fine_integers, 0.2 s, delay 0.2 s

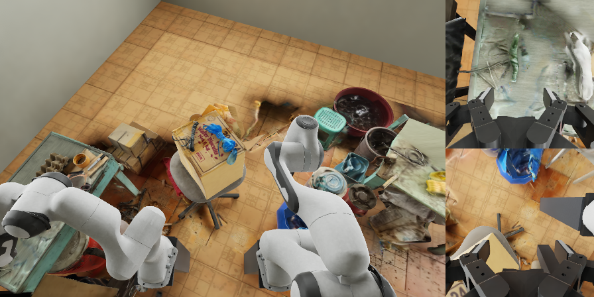R 321 -276 428, -4 -1 -100, -100 -3 4, 85. L -19 1008 162, 3 29 -96, 97 -25 -4, 68. Camera -116 -4 1388, 48 -1 -88, 3 -100 2
32150,-27646,42804,22267,-21670,-259,8496,-1885,100829,16205,-23069,-17841,-2998,6782

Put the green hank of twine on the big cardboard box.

32154,-27647,42806,22267,-21671,-258,8500,-2695,105283,11533,-22629,-18513,-3518,6791
